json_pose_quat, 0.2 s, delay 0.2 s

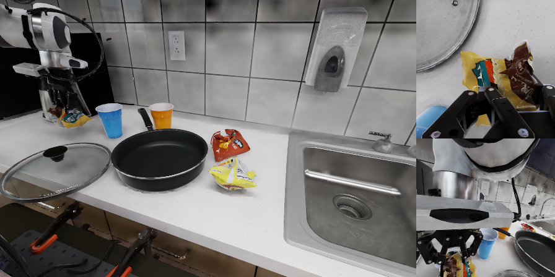R 485 408 92, -15 2 -99, 15 99 0, 41. Camera 3 -312 370, 84 29 -46, 34 -94 1
{"arm": {"position": [0.485, 0.408, 0.092], "rotation": [0.077, -0.074, -0.994, -0.004], "gripper": 0.041}}

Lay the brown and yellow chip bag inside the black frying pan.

{"arm": {"position": [0.426, 0.344, 0.130], "rotation": [0.088, -0.062, -0.994, -0.006]}}
